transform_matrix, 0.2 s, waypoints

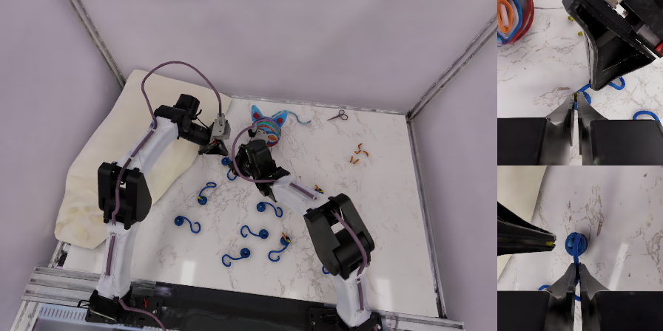R 456 43 43, 62 54 -56, 19 -80 -56, 4. L 482 68 77, -5 -84 -54, -100 7 0, 3. Camera 54 -30 864, 44 2 -90, 6 -100 1
right matrix: 0.759 0.192 0.622 0.456 -0.243 -0.803 0.544 0.043 0.604 -0.564 -0.563 0.043; gripper: 0.004
left matrix: -0.039 -0.998 -0.054 0.482 -0.535 0.067 -0.842 0.068 0.844 -0.004 -0.536 0.077; gripper: 0.003

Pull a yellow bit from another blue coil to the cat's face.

right matrix: 0.762 0.191 0.619 0.456 -0.241 -0.804 0.544 0.043 0.601 -0.564 -0.566 0.041; gripper: 0.000
left matrix: -0.033 -0.998 -0.058 0.481 -0.533 0.067 -0.844 0.068 0.846 0.004 -0.534 0.074; gripper: 0.000
